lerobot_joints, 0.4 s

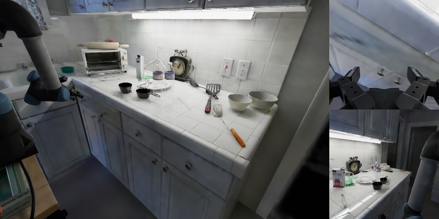R joints -136 -46 128 -208 -118 1, 394 404 135, 71 3 -71, 40 -85 36, 85. Camera 67 -769 620, 64 61 -47, 70 -72 2
{"j1.pos": -136.3, "j2.pos": -46.5, "j3.pos": 127.6, "j4.pos": -208.1, "j5.pos": -117.7, "j6.pos": 1.4, "grip.pos": 100}

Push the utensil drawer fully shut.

{"j1.pos": -135.6, "j2.pos": -47.4, "j3.pos": 128.6, "j4.pos": -207.9, "j5.pos": -118.1, "j6.pos": 2.0, "grip.pos": 100}
